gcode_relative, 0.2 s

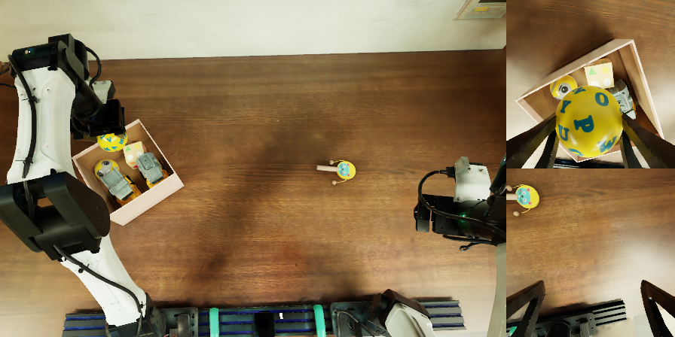R 193 -353 196, 26 -14 -96, -15 -98 10, 95. L 408 342 158, 0 3 -100, 14 -99 -3, 55. Camera 71 25 792, 36 -1 -93, -3 -100 0

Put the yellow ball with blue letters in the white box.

T2 G91 G1 X-3.9 Y2.9 Z-2.2 A-1.0 B0.9 C1.2 S14.5
